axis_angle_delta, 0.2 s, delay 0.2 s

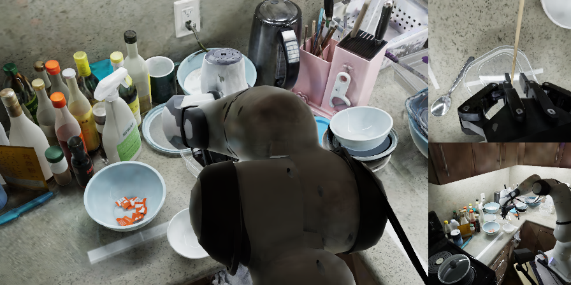R 640 177 67, -3 1 -100, -40 92 2, 23. Camera -60 75 1017, 63 10 -77, 16 -99 0

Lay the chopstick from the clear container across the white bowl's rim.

position: 0.4 0.0 -1.9; rotation: -0.11 -0.96 -0.27 2.0; gripper: 2.4
